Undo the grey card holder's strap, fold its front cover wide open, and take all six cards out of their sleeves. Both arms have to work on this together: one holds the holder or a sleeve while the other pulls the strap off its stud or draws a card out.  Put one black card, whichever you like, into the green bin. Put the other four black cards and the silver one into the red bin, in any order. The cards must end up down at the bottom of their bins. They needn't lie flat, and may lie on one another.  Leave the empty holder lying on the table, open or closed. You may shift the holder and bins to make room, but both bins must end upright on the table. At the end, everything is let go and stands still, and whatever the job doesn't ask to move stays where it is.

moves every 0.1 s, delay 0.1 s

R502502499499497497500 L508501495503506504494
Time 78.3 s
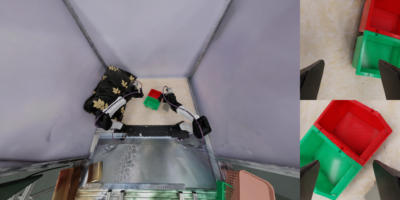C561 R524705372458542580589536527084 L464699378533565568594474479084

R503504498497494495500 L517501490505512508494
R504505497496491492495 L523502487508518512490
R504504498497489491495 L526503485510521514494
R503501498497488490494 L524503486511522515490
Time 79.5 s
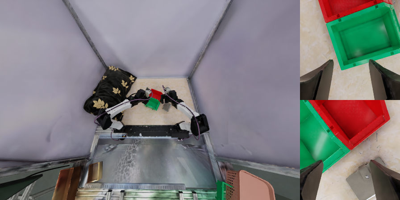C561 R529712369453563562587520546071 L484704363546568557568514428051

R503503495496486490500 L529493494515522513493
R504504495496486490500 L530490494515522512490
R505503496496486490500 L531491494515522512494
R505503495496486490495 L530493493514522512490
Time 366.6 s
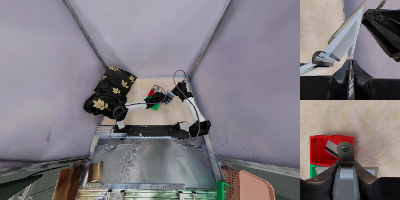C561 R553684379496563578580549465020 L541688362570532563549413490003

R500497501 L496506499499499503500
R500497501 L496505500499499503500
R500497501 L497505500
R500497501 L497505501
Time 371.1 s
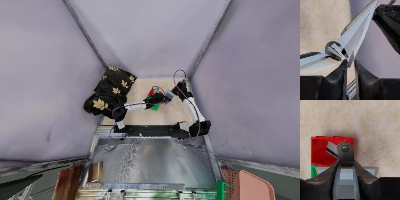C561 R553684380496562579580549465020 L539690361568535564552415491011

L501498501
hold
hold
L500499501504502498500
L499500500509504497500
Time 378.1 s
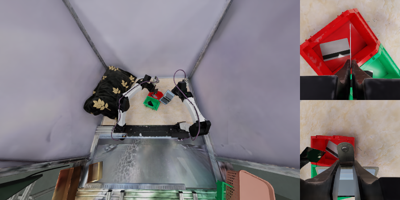C561 R553684380496562578580549465020 L506707393566572523545487412001

L493546507498501504500
L495540507
L499533510
L500530511
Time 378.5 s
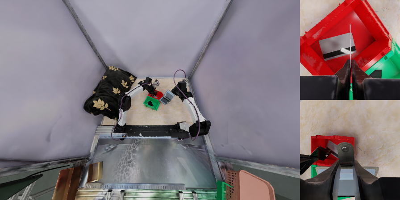C561 R553684380496562578580549465020 L504717392563575521544488411001

L500527511
L499524510
L499522509
L498522508
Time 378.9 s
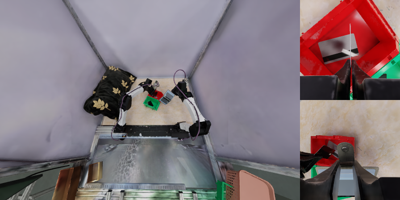C561 R553684380496562578580549465020 L505721393563575522544489411001

L498522508
L497523507
L497522507
L497519507
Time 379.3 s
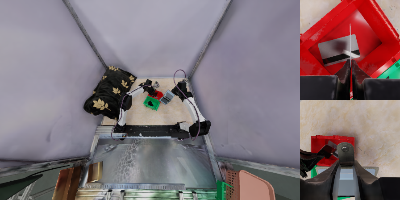C561 R553684380496562578580549465020 L505724393563574522544489411001

L497516507
L497514506
L497514506
L497514505
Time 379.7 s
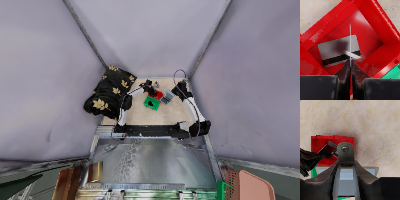C561 R553684380496562578580549465020 L505725394564574522544489411001

L497513504
L498508502
L500504499
L500504498
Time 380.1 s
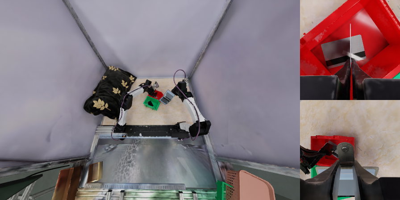C561 R553684380496562578580549465020 L504727396564574523545489411001

L500504497
L500504497
L500504497
L500504497
L500504497
L499504497
L499503497
L499504497
L499503497499500501515
L499503497499500501515
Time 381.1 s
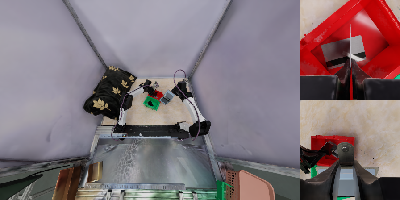C561 R553684380496562578580549465020 L504728396564574522545488411003

L500502497499500501513
L501492500
L501488502
L501488502
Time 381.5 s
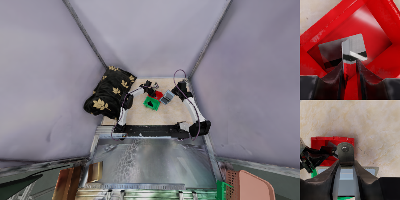C561 R553684380496562578580549465020 L504731395563575520545487412015

L501488502
L501489502
L500465502
L500442502
L501423493503500499500
L503411485505500497500
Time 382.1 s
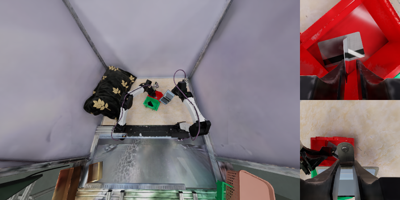C561 R553684380496562578580549465020 L504723395562576519545486412015

L501418472503499497500
L503429464501498496500
L507450466497493493500
L509465472494489490500
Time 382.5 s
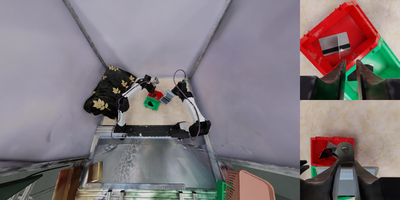C561 R553684380496562578580549465020 L504700386565573522545486412015

L511478479492484486500
L514485485491481483500
L519483489493480480500
L523476492495479477500
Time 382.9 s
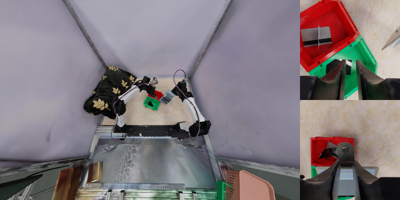C561 R553684380496562578580549465020 L504698377567570523557470423015

L525471495496479475500
L525468496497478474500
L525468497497478474500
L524468497496478475500
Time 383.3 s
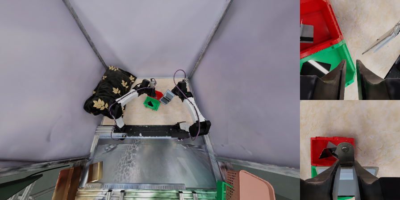C561 R553684380496562578580549465020 L508695371573561531564454439015

L524468497496478475500
L523467497496477474500
L521468497496477474500
L520468497496476474500
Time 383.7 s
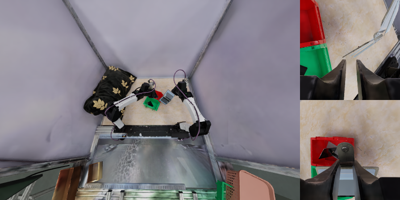C561 R553684380496562578580549465020 L513691366576552540565438457015

L520466497496476474500
L519466497496476474500
L520470498497477475500
L521474498498478476500
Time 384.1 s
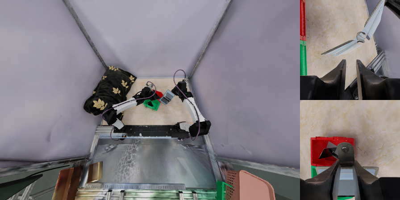C561 R553684380496562578580549465020 L518687360575543551560424475015

L527485500499482480500
L532495500500485483500
L533501503502489487500
L531511505503492491500
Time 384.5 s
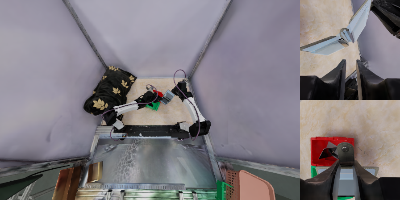C561 R553684380496562578580549465020 L526686356573535558552416484015

L526514506503494494500
L522508507504495494500
L519502509504495494500
L518498510504496494500
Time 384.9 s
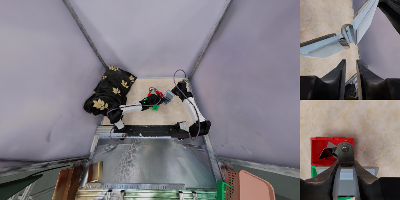C561 R553684380496562578580549465020 L532693356572536560553416487015

L516496511504497494500
L515491511505497493500
L515487512505498493500
L515485514505498493500
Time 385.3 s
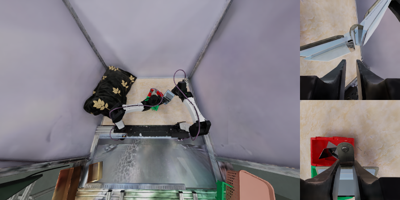C561 R553684380496562578580549465020 L533696357571537561554417488015

L515484514505498493500
L513485514505498493500
L512486513505498494500
L511487512505498494500
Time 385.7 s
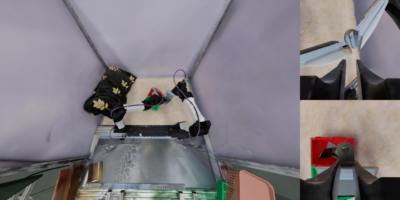C561 R553684380496562578580549465020 L535696358571536561553416487015

L511486510505499494500
L509488509504499494500
L509488508504499494500
L509488508504499494500
L509488508504499494500
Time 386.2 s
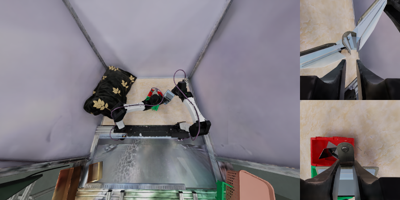C561 R553684380496562578580549465020 L536695359571535561552416487015

L508488508504499495500
L505489506504499496500
L503491505503499497500
L500494503
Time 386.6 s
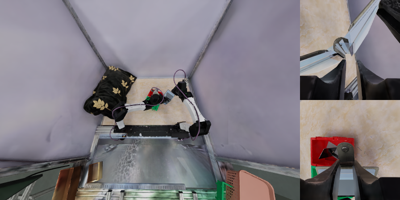C561 R553684380496562578580549465020 L538693360573530562549414485015

L499498502
L499501502
L498502501
L499502501
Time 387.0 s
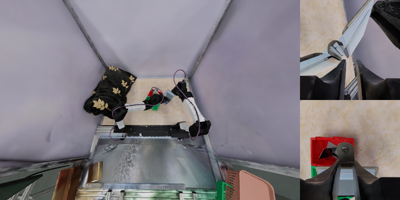C561 R553684380496562578580549465020 L538692361572529563548414484015

L499503500
L499503500
L499502500
L499502500
L499502500
L499502500
L499502499
L500502499
L500503500
L500504501
L500504502
L500505503
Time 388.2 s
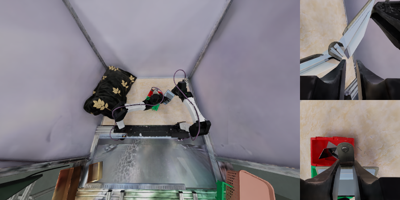C561 R553684380496562578580549465020 L538692361572529563548414484015

L500504502
L500503501
hold
hold
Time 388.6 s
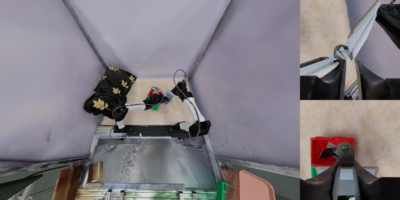C561 R553684380496562578580549465020 L538693362571530563549414485015

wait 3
L502499500
L502499501
L503498502
L503497502
L503497501
L503496500
L503497499
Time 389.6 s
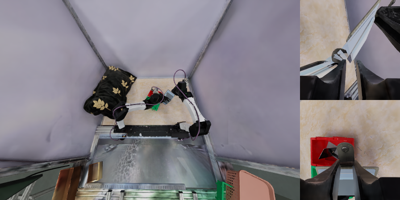C561 R553684380496562578580549465020 L538692363572529564549414484015

L503497499
L502499499
L502500499
L502500498
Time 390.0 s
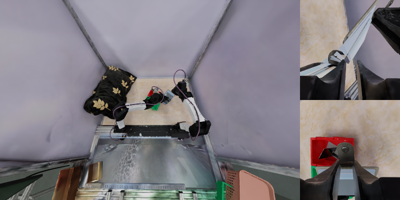C561 R553684380496562578580549465020 L539692363572529564549414484016

L501499498
L501499498
L501499498
L501499498
L501499498
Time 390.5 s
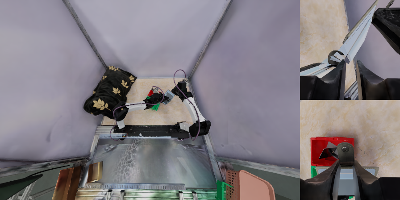C561 R553684380496562578580549465020 L539692363571529564549414485016

L501499498
hold
L500500499500500500495
L500500499500500500495
L499501500500500500494
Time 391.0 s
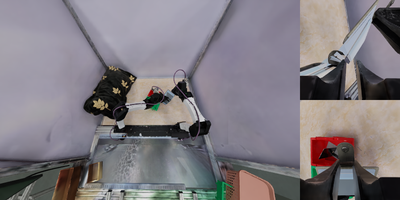C561 R553684380496562578580549465020 L539692363571530563550415485012

L499501500
L498501500500500499495
L498502500
L498502500501500498495
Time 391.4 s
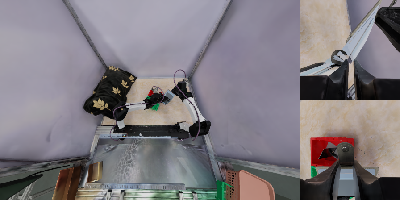C561 R553684380496562578580549465020 L539693363571531563550415485004

L498502499
L498502499
L498502499
L498502499500500498507
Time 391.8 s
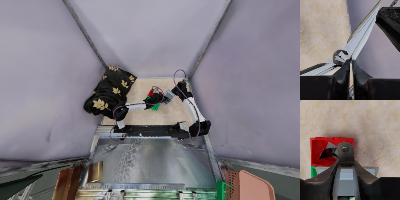C561 R553684380496562578580549465020 L539693363571531563550415485003

L498502499
L498502499
L499502499
L499502499
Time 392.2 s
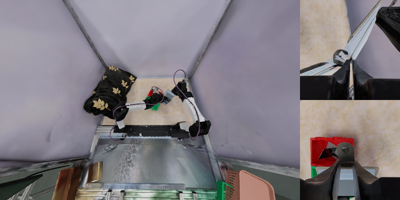C561 R553684380496562578580549465020 L538693363571529564549414484003

L499502499
L499502499
L499502499
L499502499
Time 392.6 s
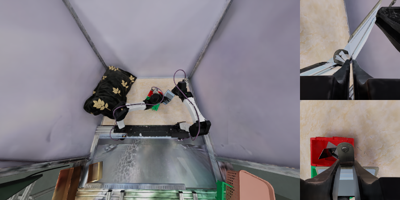C561 R553684380496562578580549465020 L538693363572528564548414485003

L499502499
L499501499
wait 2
L498502499
L497503497
L496503496
L495503495
L495504495
R502499501 L494505494
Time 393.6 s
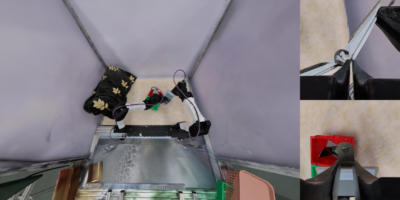C561 R553684379495563578580550465020 L538693362572528563547413485003

R503499501 L494506493
R502499501 L494504494501499502507
L494499495
L495496495
